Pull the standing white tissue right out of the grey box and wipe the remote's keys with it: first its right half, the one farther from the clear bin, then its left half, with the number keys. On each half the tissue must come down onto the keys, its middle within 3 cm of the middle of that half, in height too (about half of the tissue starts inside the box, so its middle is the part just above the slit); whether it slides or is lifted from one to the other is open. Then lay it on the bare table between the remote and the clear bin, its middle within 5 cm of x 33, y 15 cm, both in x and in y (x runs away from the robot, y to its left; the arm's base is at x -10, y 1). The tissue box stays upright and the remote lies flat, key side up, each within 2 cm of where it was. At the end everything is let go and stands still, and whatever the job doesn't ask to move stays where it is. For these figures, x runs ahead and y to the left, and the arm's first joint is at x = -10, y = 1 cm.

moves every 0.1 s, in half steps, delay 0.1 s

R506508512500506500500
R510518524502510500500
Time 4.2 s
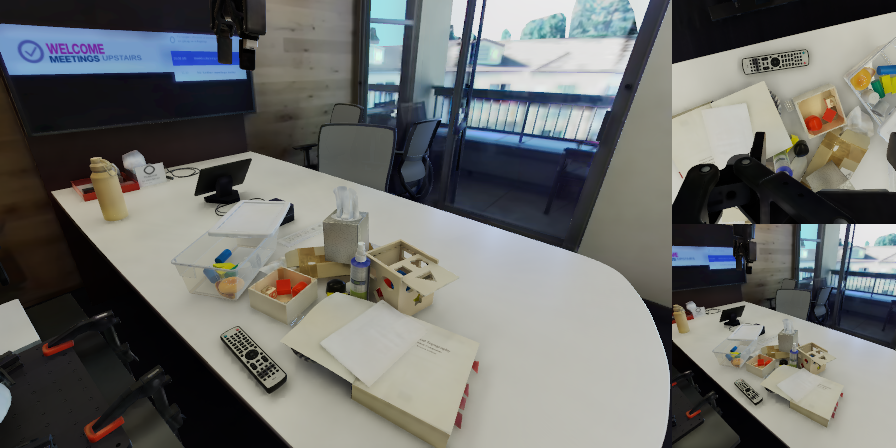C525 R462502390486599501443491582088e381432310

R522534546502520498500
R528546566504528498500
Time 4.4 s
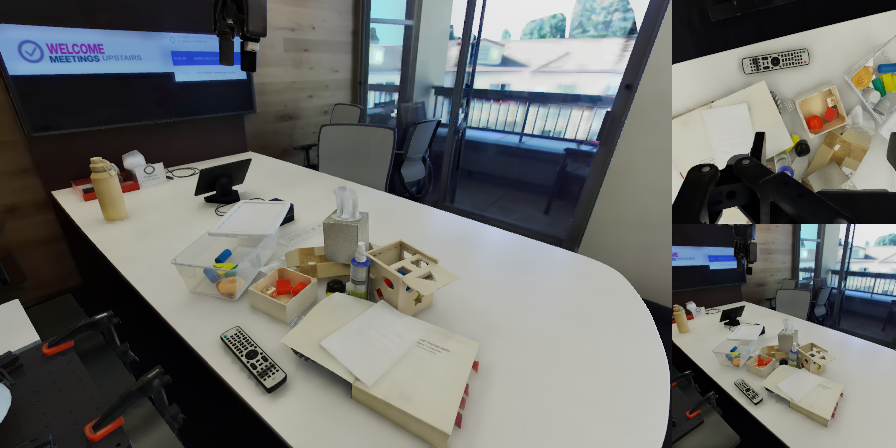C525 R464503392487599502445491583088e383432311

R524544562504526498500
R524546568506528500495
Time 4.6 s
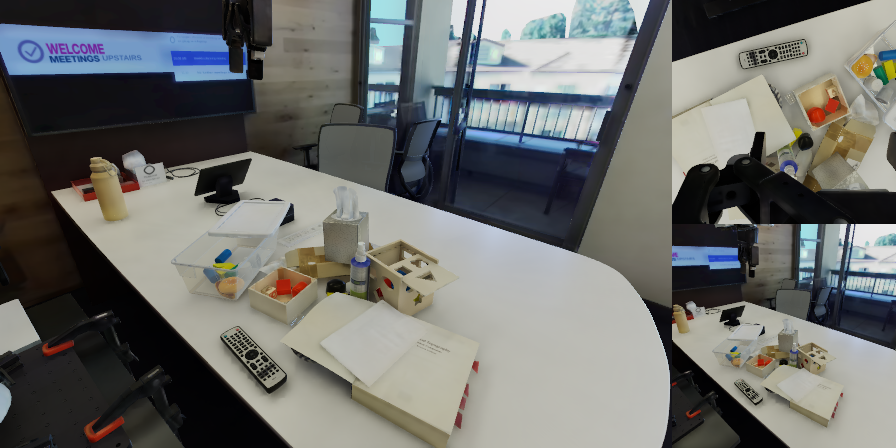C525 R466507397488599503451492587088e385432314

R528546572506532498495
R532548578508536498500
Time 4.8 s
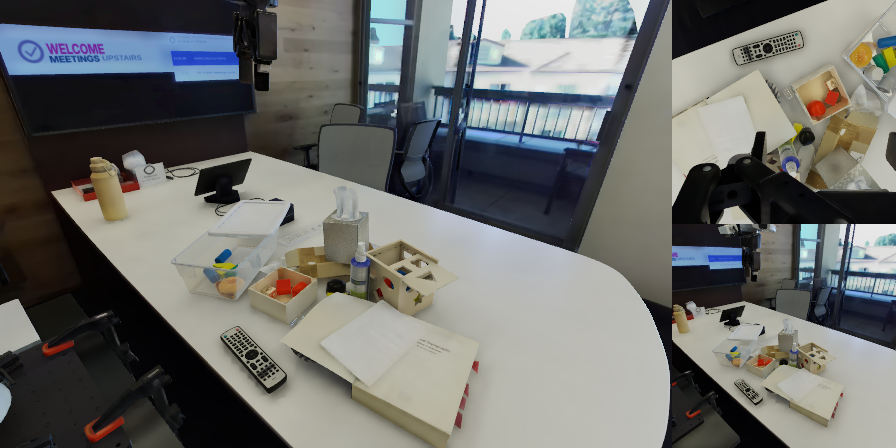C525 R468511401489599505457491590083e387432316

R522534560506526500500
R524536562506526500500
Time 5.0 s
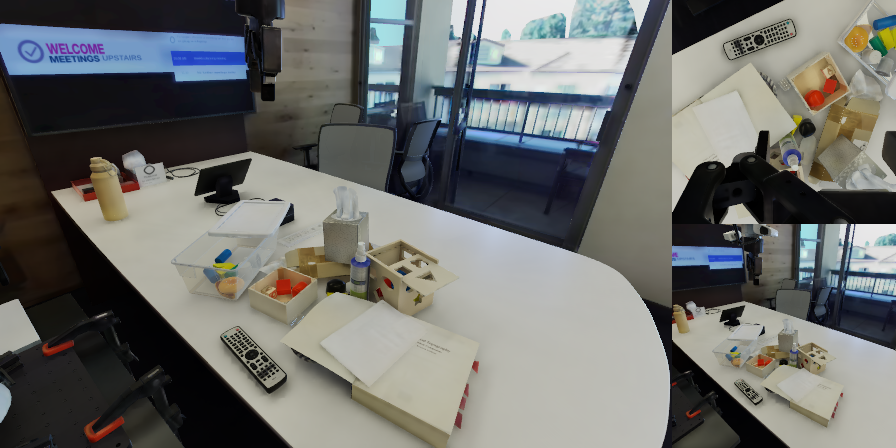C525 R469514404490599506462490592083e388432318

R528536568506530500500
R534542580506534498500
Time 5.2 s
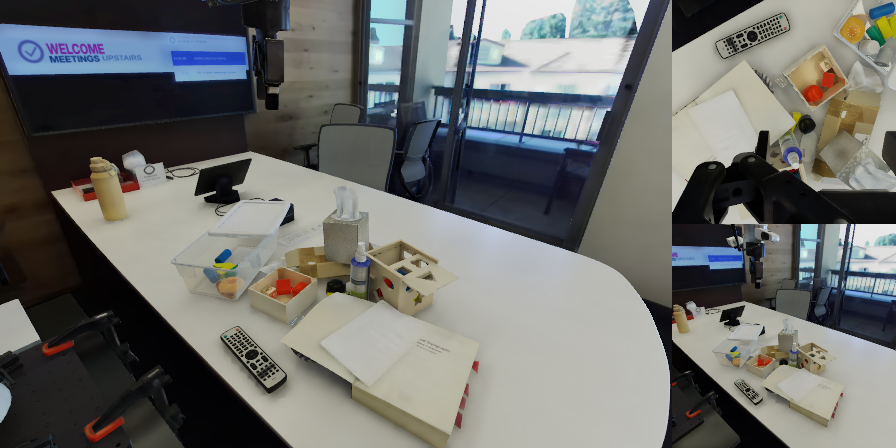C525 R471518409491599508469489594083e391433321

R526530566504526500500
R528534568504526500500
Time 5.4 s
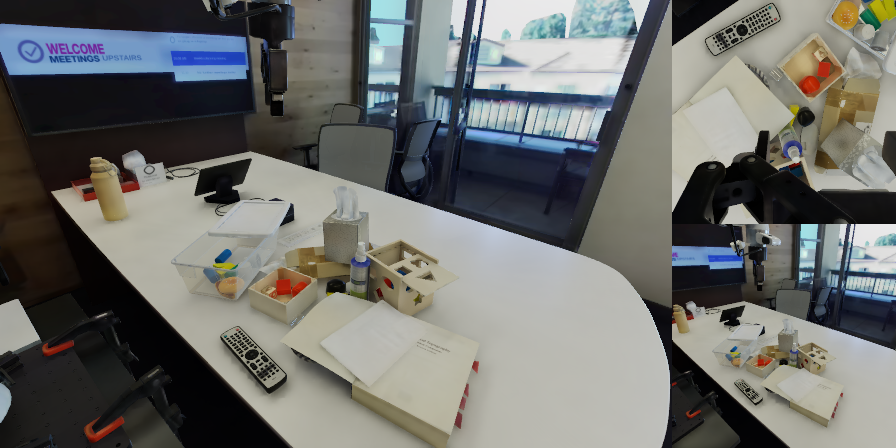C525 R473520412492599509474489596083e392433323

R532536574506530500500
R536542582508534498500
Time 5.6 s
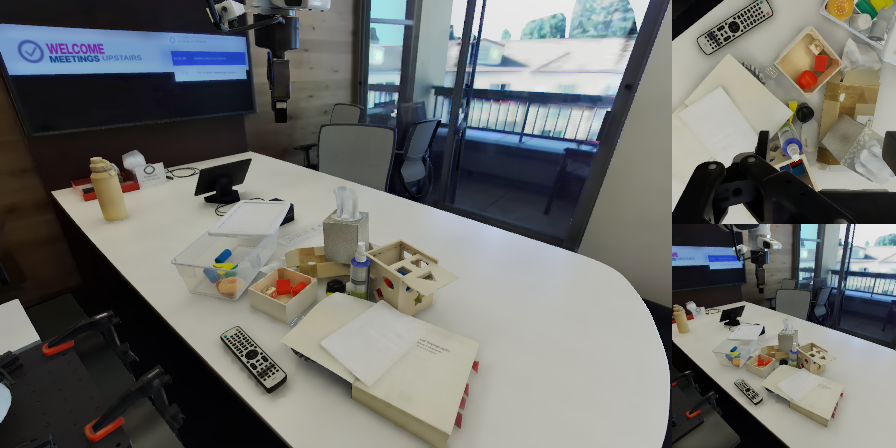C525 R475524417494599510482489598083e395434327

R528532566506526500500
R528534568506526500494
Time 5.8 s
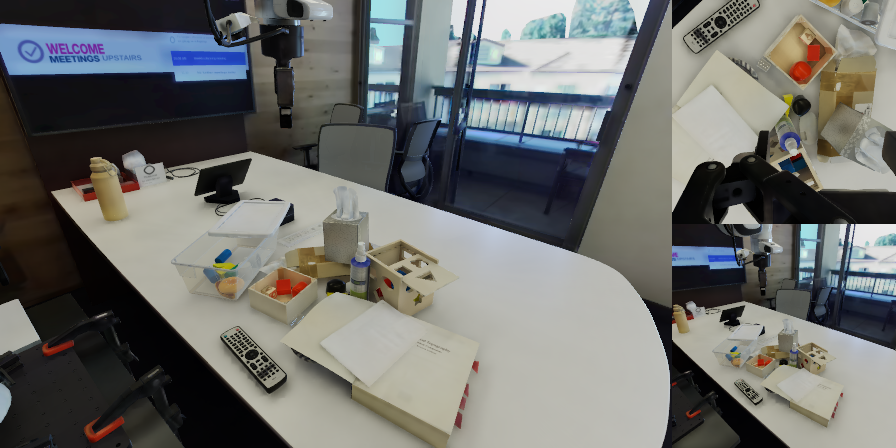C525 R477527421495599512487488598083e397435329

R532536572506530500494
R536542582508534498495
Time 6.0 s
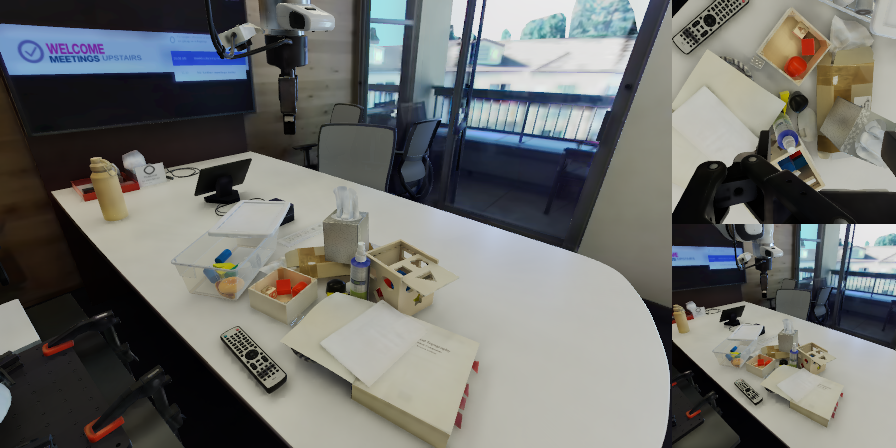C525 R478530425496599513493487599079e399436332

R528532566506526500500
R530536570506526500500
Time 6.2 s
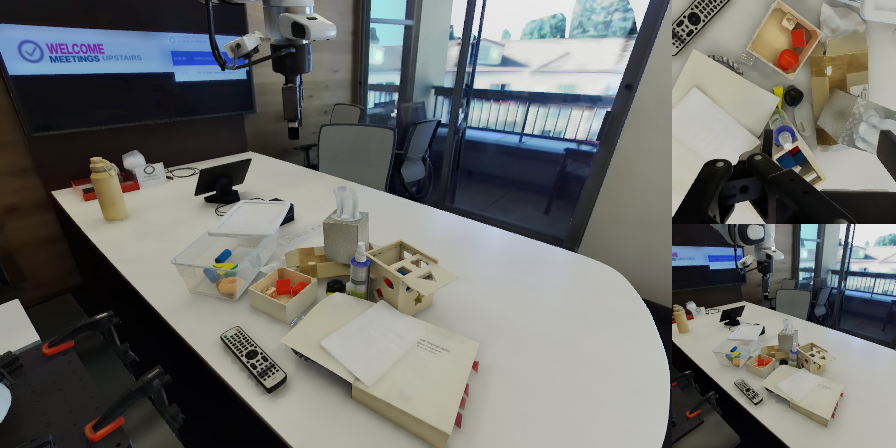C525 R480533429498599514500486599077e401438335

R534538574506530500500
R538542582506534498500
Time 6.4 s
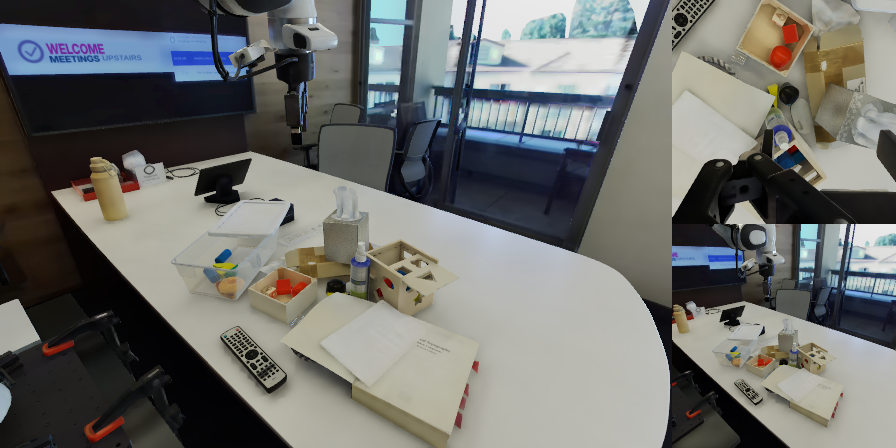C525 R482536433499599515506485599077e403439338

R530534566504526500500
R532538568504526498500
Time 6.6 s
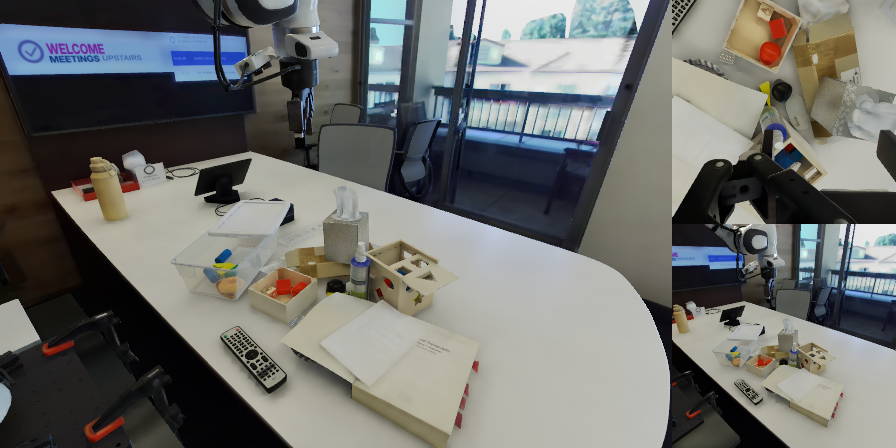C525 R484540439501599517515483597077e406442342

R538540570504528498500
R544544578506534496500
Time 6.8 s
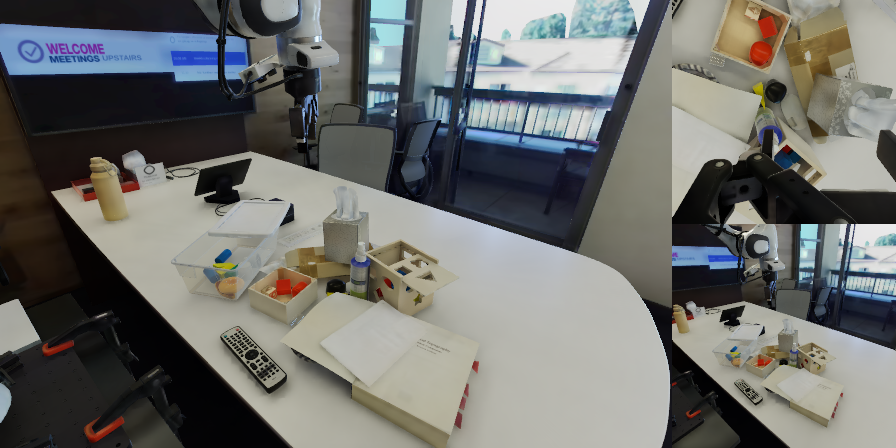C525 R486543443502598518521482596077e408444345

R536534562504526496500
R538538564502526496494
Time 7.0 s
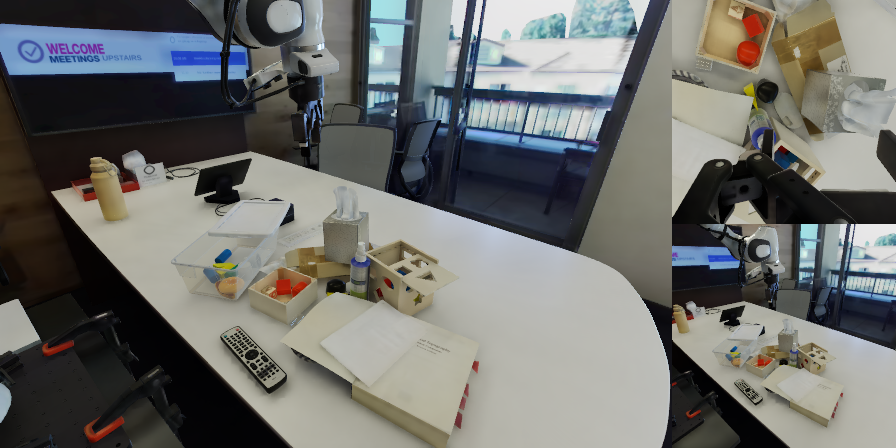C525 R488546448504598519528481594077e410446349

R542540568502528496494
R548544576502532494495
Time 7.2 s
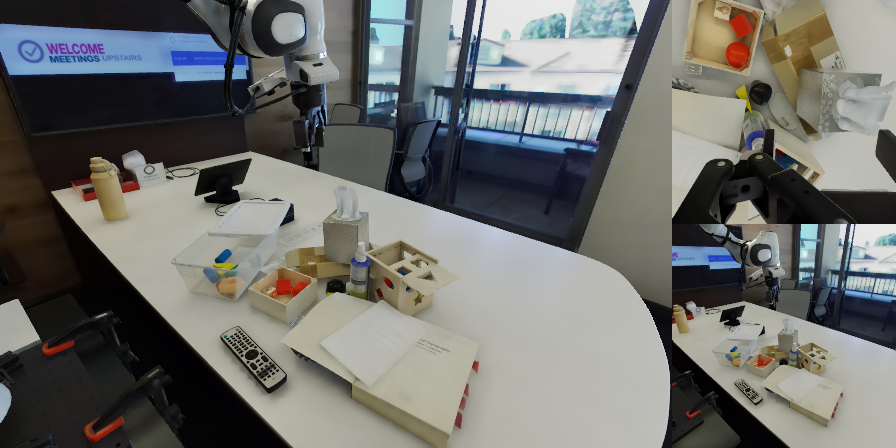C525 R489549452505598520533480592071e412449352

R540536560502524494500
R542540562502526494500
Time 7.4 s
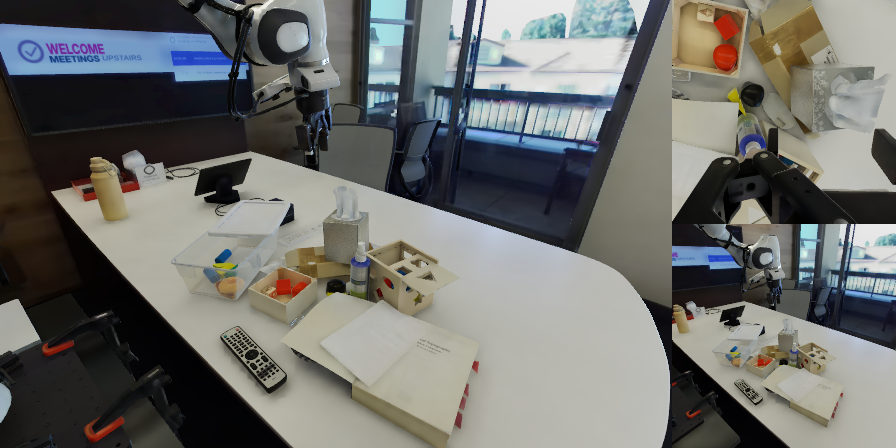C525 R491553457507598520539479590071e413452356

R544542566502530494500
R548542570502532494500
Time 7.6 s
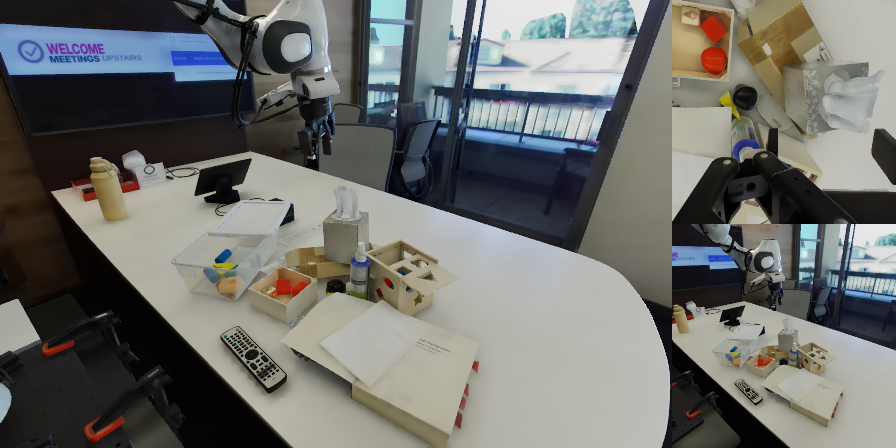C525 R493555459508598520543478588071e415455358

R542534562502524494500
R538532556502522494500
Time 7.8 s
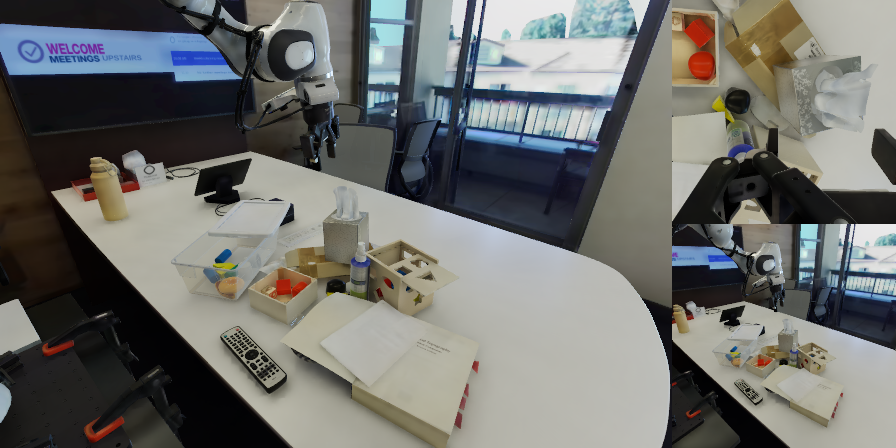C525 R495559464510597520551478583071e416459363

R536526550502520494500
R534522544500518494500
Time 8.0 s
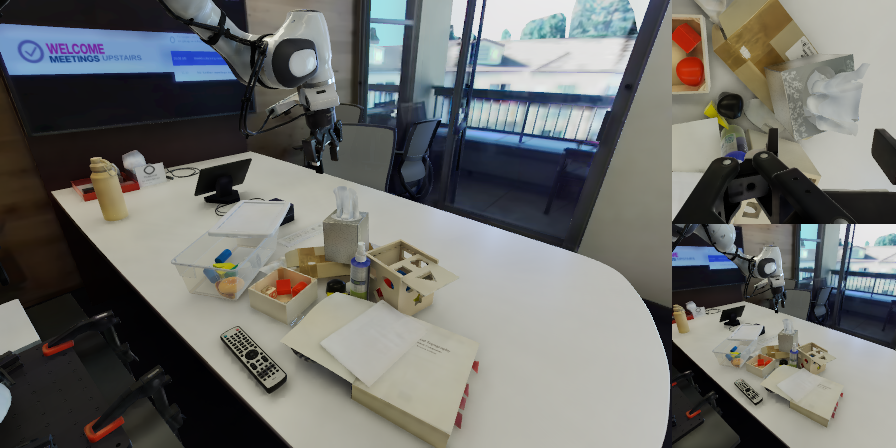C525 R497561468511597520554477581071e417463365

R532518540500516494500
R528514534500514494500
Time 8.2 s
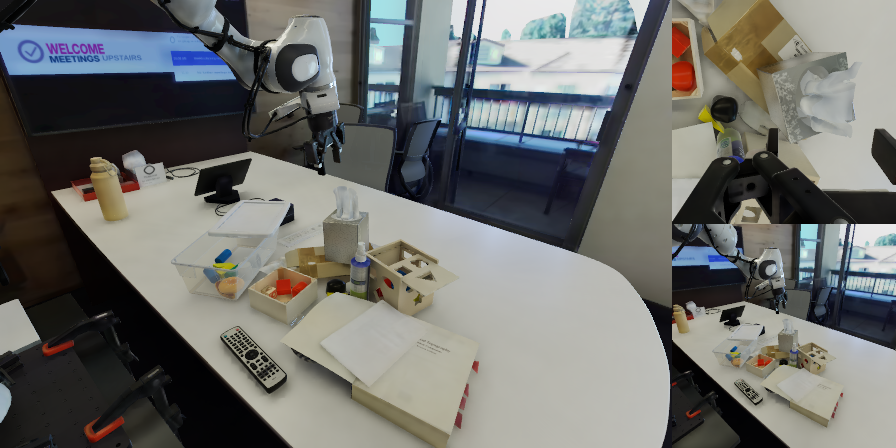C525 R498563470512597520557476579071e418465367

R524512528500512496500
R522510524500510496495
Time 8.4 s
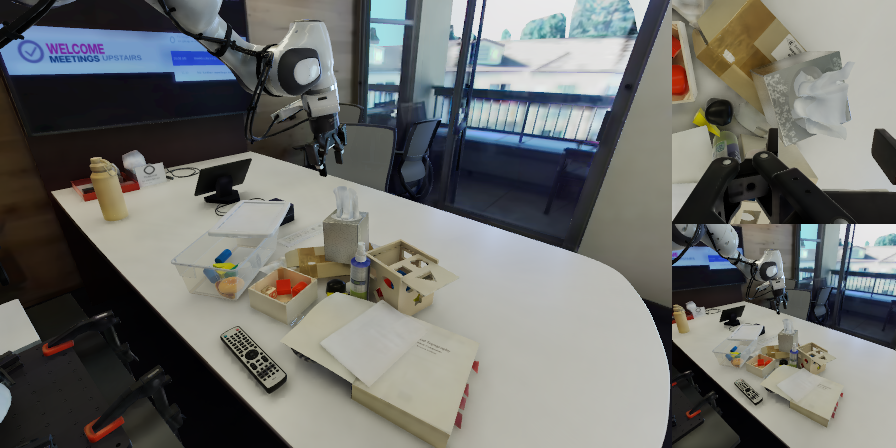C525 R499564472513597521559476577071e418468369

R520508522500510496495
R520508520498510496500
